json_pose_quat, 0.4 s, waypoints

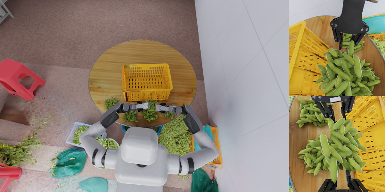R 463 -101 169, 39 56 -73, 90 -6 44, 18. L 462 29 173, 47 -53 -71, -88 -18 -44, 18. Camera -107 -1 1309, 51 2 -86, 9 -100 2
{"right": {"position": [0.463, -0.101, 0.169], "rotation": [0.050, -0.628, -0.686, -0.364], "gripper": 0.018}, "left": {"position": [0.462, 0.029, 0.173], "rotation": [0.034, 0.668, -0.638, 0.382], "gripper": 0.018}}

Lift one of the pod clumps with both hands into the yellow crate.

{"right": {"position": [0.464, -0.092, 0.182], "rotation": [0.056, -0.621, -0.688, -0.372]}, "left": {"position": [0.462, 0.020, 0.184], "rotation": [0.042, 0.658, -0.644, 0.387]}}
